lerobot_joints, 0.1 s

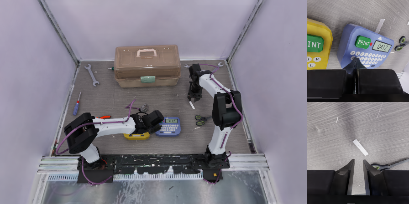R joints 10 109 82 -52 7 24, 364 -247 66, 21 -8 -97, -26 -97 2, 21. L joints -64 94 54 -19 -18 -86, 186 -32 59, 48 -30 -82, 32 -81 48, 0. Camera -171 -9 972, 50 1 -87, -1 -100 -1
{"right_j1.pos": 9.9, "right_j2.pos": 108.7, "right_j3.pos": 81.9, "right_j4.pos": -51.5, "right_j5.pos": 6.7, "right_j6.pos": 24.3, "right_grip.pos": 24, "left_j1.pos": -64.2, "left_j2.pos": 94.3, "left_j3.pos": 53.7, "left_j4.pos": -19.3, "left_j5.pos": -18.4, "left_j6.pos": -85.8, "left_grip.pos": 0}

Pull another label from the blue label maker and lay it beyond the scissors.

{"right_j1.pos": 23.8, "right_j2.pos": 98.7, "right_j3.pos": 74.4, "right_j4.pos": -49.8, "right_j5.pos": 9.5, "right_j6.pos": 28.6, "right_grip.pos": 32, "left_j1.pos": -64.1, "left_j2.pos": 95.6, "left_j3.pos": 52.6, "left_j4.pos": -22.6, "left_j5.pos": -18.1, "left_j6.pos": -85.1, "left_grip.pos": 0}
